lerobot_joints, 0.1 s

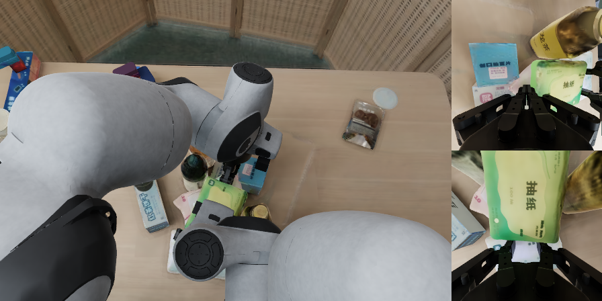R joints 1 1 47 -164 -44 169 65, 215 40 66, 17 1 -99, -31 -95 -6, 40. L joints -14 14 -19 -133 0 131 29, 370 -9 96, -27 7 -96, -92 28 28, 1. Camera 112 12 895, 38 -1 -92, 5 -100 3
{"right_j1.pos": 1.3, "right_j2.pos": 1.1, "right_j3.pos": 47.2, "right_j4.pos": -164.3, "right_j5.pos": -44.3, "right_j6.pos": 169.0, "right_j7.pos": 65.1, "right_grip.pos": 47, "left_j1.pos": -14.0, "left_j2.pos": 14.3, "left_j3.pos": -18.9, "left_j4.pos": -133.0, "left_j5.pos": -0.2, "left_j6.pos": 131.1, "left_j7.pos": 29.5, "left_grip.pos": 2}

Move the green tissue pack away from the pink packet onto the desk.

{"right_j1.pos": -0.8, "right_j2.pos": -0.1, "right_j3.pos": 46.4, "right_j4.pos": -163.7, "right_j5.pos": -39.5, "right_j6.pos": 168.4, "right_j7.pos": 56.4, "right_grip.pos": 47, "left_j1.pos": -13.9, "left_j2.pos": 10.5, "left_j3.pos": -19.9, "left_j4.pos": -139.1, "left_j5.pos": -1.8, "left_j6.pos": 132.8, "left_j7.pos": 29.7, "left_grip.pos": 1}
